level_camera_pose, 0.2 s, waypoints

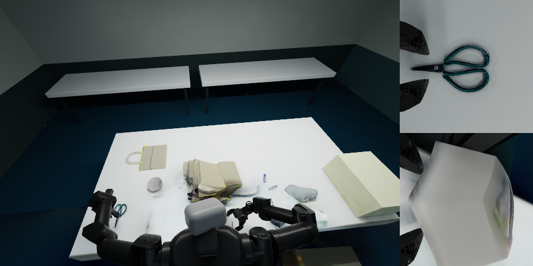R 185 1332 289, -55 80 -21, -36 0 93, 87. L -694 1288 331, 0 100 -5, 100 1 2, 42. Camera 1349, -2 73 68, 100 3 0
R546833322445580479464500593087 L326822333500600495600501502042

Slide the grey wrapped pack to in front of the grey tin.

R542833322444580479464499593088
